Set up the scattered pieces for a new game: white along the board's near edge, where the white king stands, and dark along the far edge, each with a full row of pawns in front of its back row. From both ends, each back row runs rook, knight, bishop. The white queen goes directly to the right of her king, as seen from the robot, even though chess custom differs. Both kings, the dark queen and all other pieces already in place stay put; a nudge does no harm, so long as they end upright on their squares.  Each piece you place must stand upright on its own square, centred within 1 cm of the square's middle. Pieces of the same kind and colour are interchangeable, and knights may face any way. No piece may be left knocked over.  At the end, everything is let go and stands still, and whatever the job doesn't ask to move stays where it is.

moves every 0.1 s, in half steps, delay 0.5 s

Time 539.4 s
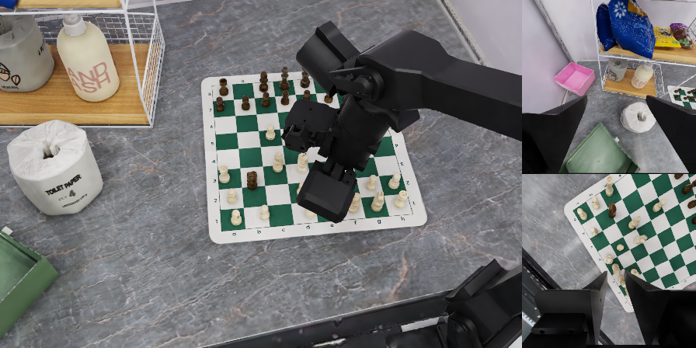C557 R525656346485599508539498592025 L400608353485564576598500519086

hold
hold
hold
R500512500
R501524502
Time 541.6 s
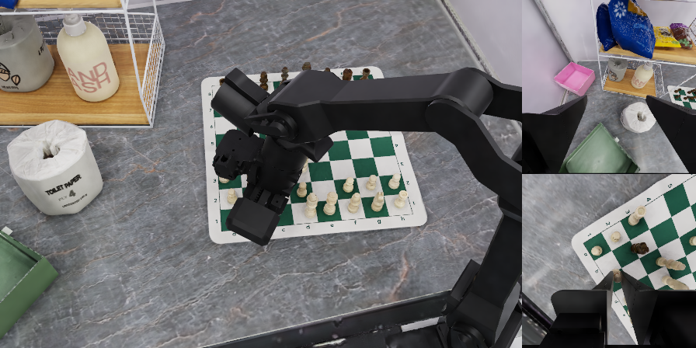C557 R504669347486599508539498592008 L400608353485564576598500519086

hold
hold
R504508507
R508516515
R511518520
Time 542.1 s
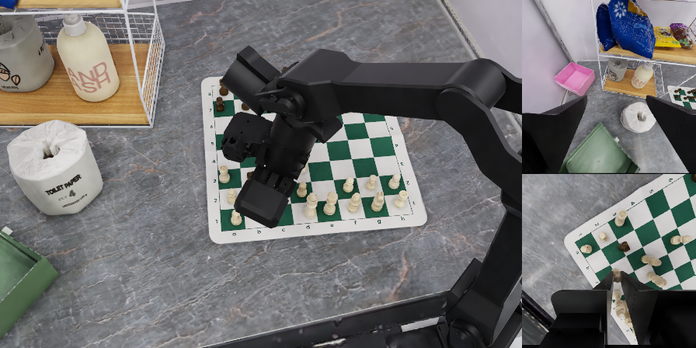C557 R506666350486599509539498592008 L400608353485564576598500519086

R509516519
R509514513
R505516504
R502518501
R501514498
R500510500
R500510500
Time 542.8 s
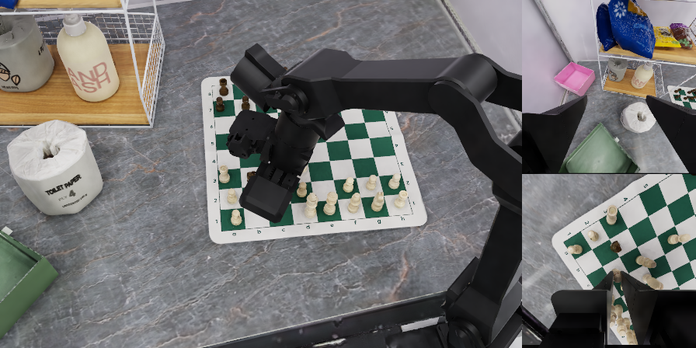C557 R508670354486599509539498592008 L400608353485564576598500519086

R501510498
R500506500
R501504498500500500521
R502502501500500500521
R502474499498500499519
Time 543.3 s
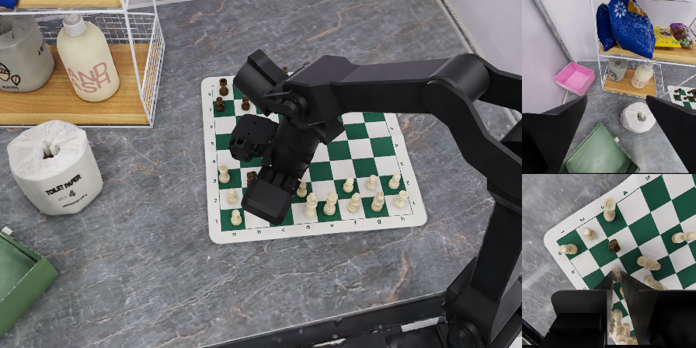C557 R508672354486599509539498592008 L400608353485564576598500519086

R501446498
R498456499
R501486498
hold
hold
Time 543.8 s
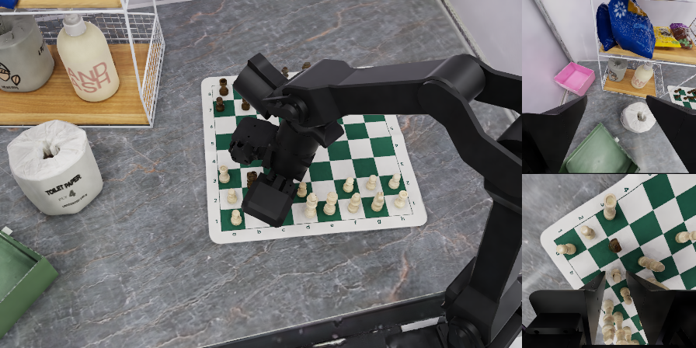C557 R508673354485599509539498592030 L400608353485564576598500519086

R495500503503500505500
R479498508508500517500
R458492515512500529500
R449488518514500536500
R453482517514500536500
R470486510512498524500
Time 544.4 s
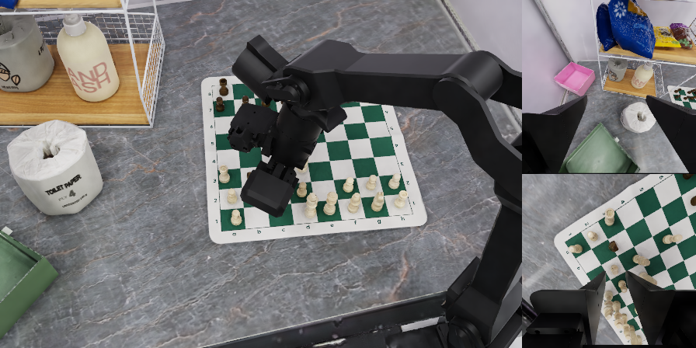C557 R508667354485599508539498592030 L400608353485564576598500519086

R487494502505498510500
hold
hold
hold
hold
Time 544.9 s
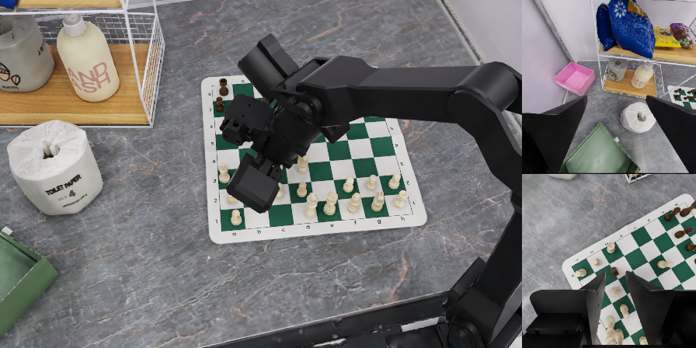C557 R499665358462591518539498592030 L400608353485564576598500519086

R500512500
R500524500
R502530501
R500528500
R498524501
R500518500
R500514500
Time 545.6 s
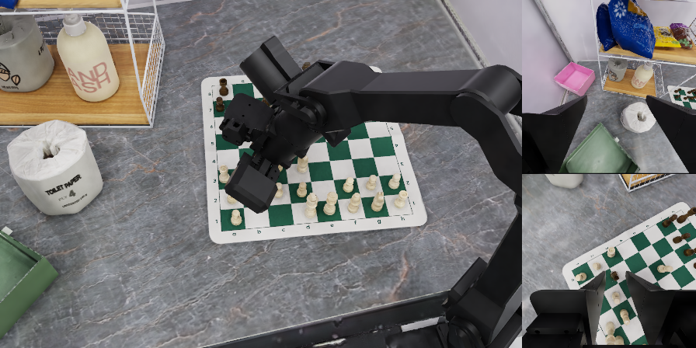C557 R498666358459589519539498592030 L400608353485564576598500519086

R500510500
R502506501
R500504500500500500470
R501504498500500500470
R500490500500500500485
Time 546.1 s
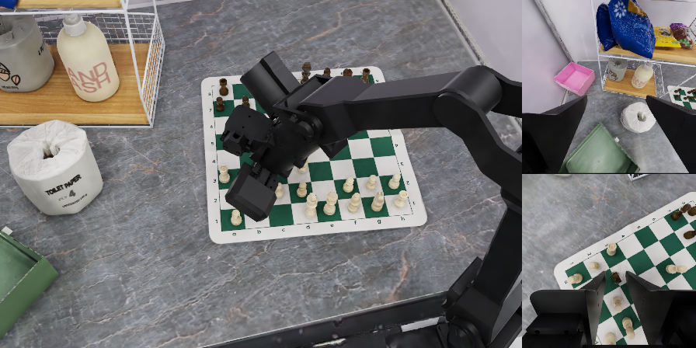C557 R498671358459589519539498592030 L400608353485564576598500519086

R502476501500500500488
R500462513500500500488
R497452524500500500488
R497468518
R498488506
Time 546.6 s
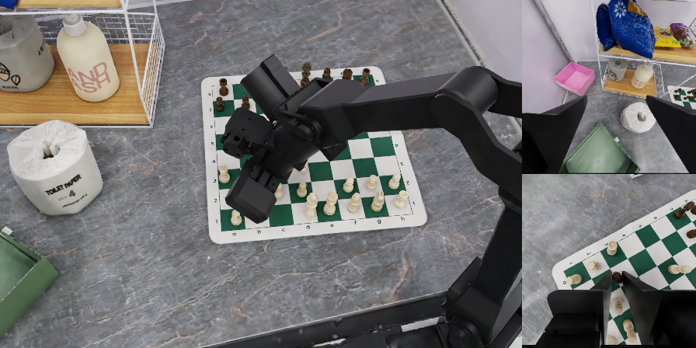C557 R498672358459589519539498592012 L400608353485564576598500519086

hold
hold
hold
R498500508500504500490
R494494527500512500490
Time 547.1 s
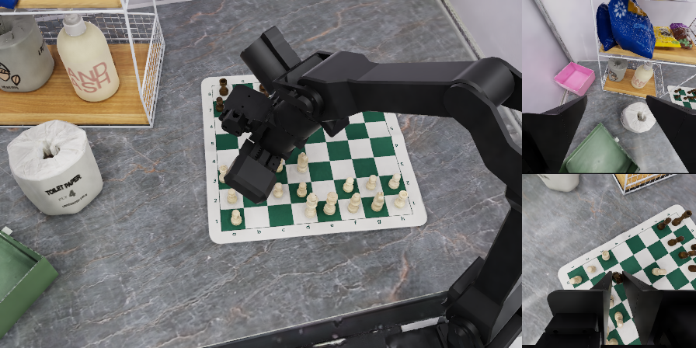C557 R498664361459589519539498592012 L400608353485564576598500519086

R488490553499520498490
R484486576499530498490
R481486592500536500490
R483488606500542500490
R488490611500544500490
R492492610500546500490
R496496603499544502490
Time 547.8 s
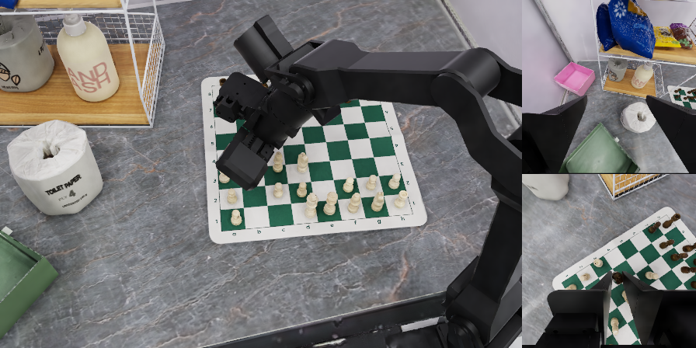C557 R496663366461590521545499589012 L400608353485564576598500519086

R499500594501540502490
R504504578501534502490
R506504558501526502490
R504502535502516501490
R500500513500508500490
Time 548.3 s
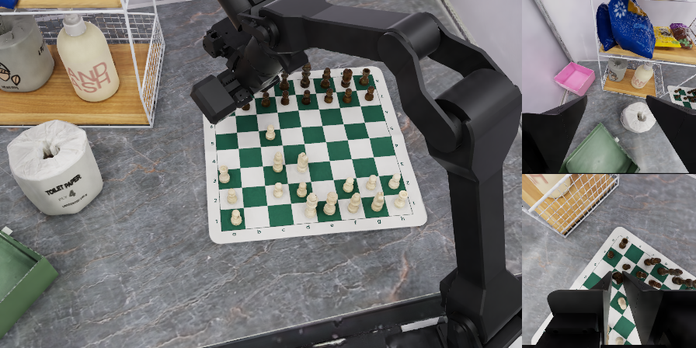C557 R492661394473590534576499565012 L400608353485564576598500519086

hold
hold
hold
hold
R502514501
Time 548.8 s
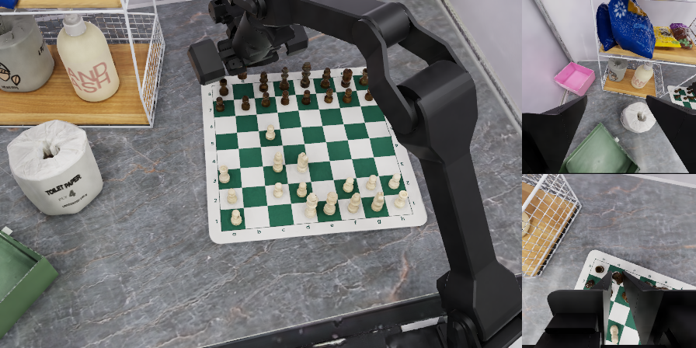C557 R493662408480589540589499546012 L400608353485564576598500519086

R502524501
R500532500
R500532500
R499530502
R500528500
R498520499
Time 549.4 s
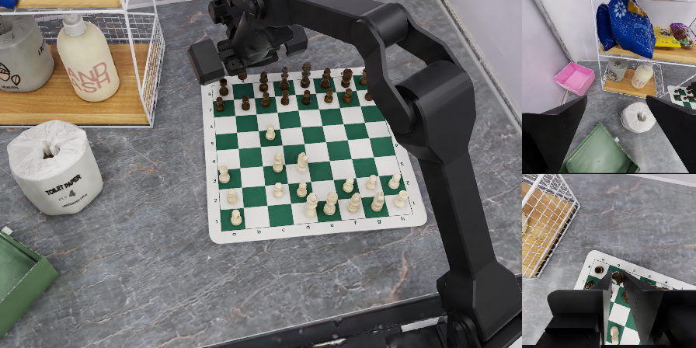C557 R493664409481589540589499545012 L400608353485564576598500519086

R499516498
R500508500
R500506500
R500504500500500500514
R501504498500500500513
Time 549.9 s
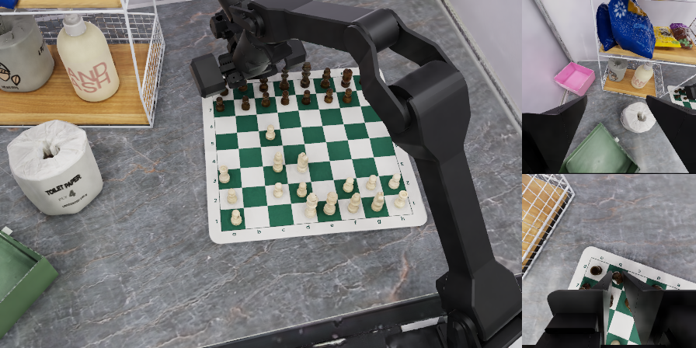C557 R493671409481590540589499545012 L400608353485564576598500519086

R501492498500500500513
R501478498
R515454469
R529436438
R522458452
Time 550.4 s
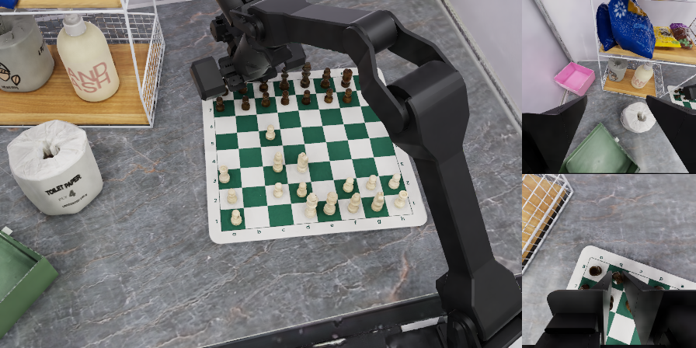C557 R493672409481589540589499545020 L400608353485564576598500519086

R508488481
R501502498
hold
hold
hold
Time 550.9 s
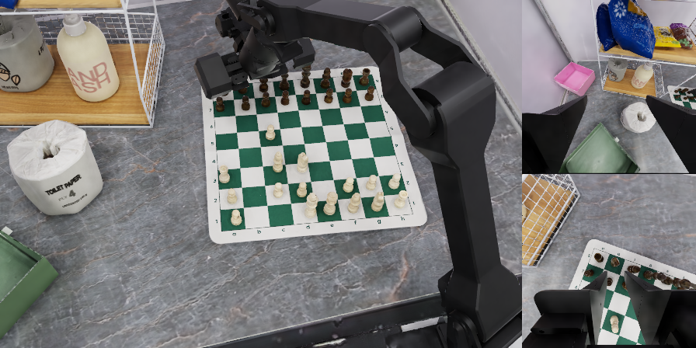C557 R496663402480589540589499545025 L400608353485564576598500519086

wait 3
R513508479492494493500
R536526427471480479500
R556534387454468472500
R549524398459472477500
R523510451482488490500
R505498489
hold
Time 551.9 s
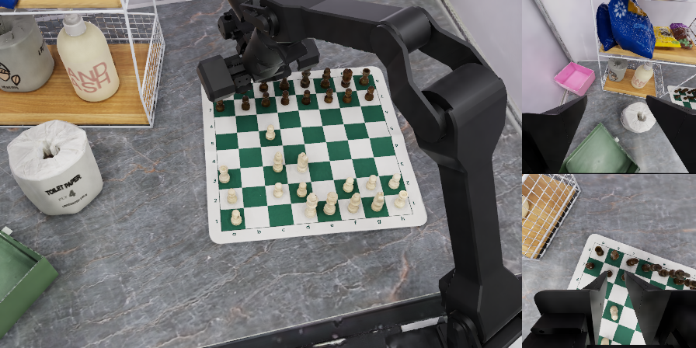C557 R498664398483592536588498547025 L400608353485564576598500519086

R500498500
hold
hold
R500512500
R500522500
